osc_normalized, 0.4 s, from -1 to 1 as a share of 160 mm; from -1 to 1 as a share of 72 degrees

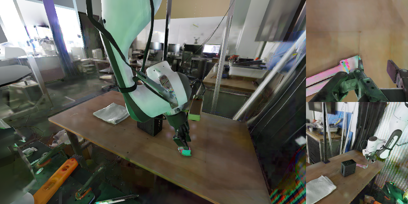R 467 -329 54, 10 -42 -90, -99 -9 -7, 44. Camera 61 -374 435, 79 42 -45, 48 -88 3

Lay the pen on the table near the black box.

[-0.423, 0.085, 0.011, 0.095, -0.084, -0.462, 0.00]
